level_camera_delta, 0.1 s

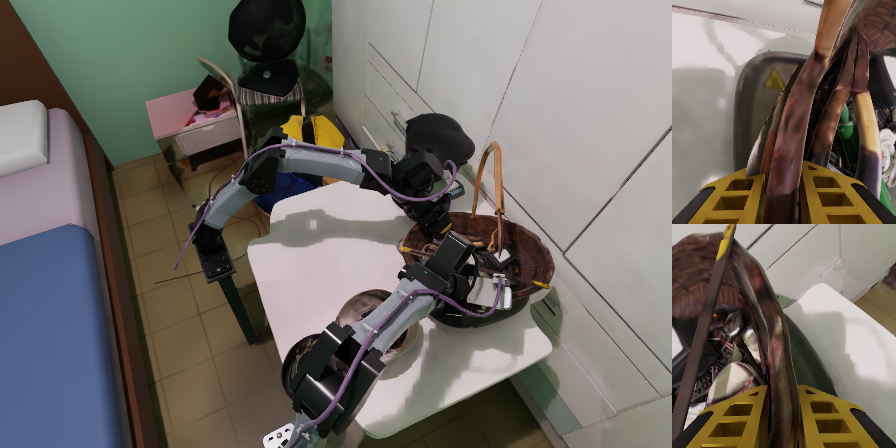R 314 786 384, 77 63 12, -16 37 -92, 13. L 267 796 583, 73 67 -14, 20 -41 -89, 15. Camera 959, 0 81 59, 100 0 0

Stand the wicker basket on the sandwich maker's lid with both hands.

R498538507497497504487 L497537502498502504485
